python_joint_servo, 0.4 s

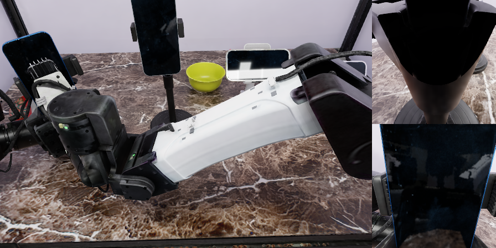R joints 85 152 116 34 47 -5, 223 251 157, 82 57 -2, 57 -82 10, 72. L joints -1 116 12 85 53 18, 294 256 57, 55 -82 -19, -83 -55 -4, 16. Camera -157 32 435, 75 -1 -66, -2 -100 -1
right.servo_j([1.484, 2.648, 2.024, 0.592, 0.812, -0.092])
right.gripper.move(0.072)
left.servo_j([-0.014, 2.020, 0.201, 1.488, 0.933, 0.321])
left.gripper.move(0.016)

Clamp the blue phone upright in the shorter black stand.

right.servo_j([1.461, 2.606, 1.960, 0.610, 0.756, -0.097])
right.gripper.move(0.056)
left.servo_j([-0.009, 2.047, 0.206, 1.456, 0.919, 0.323])
left.gripper.move(0.000)
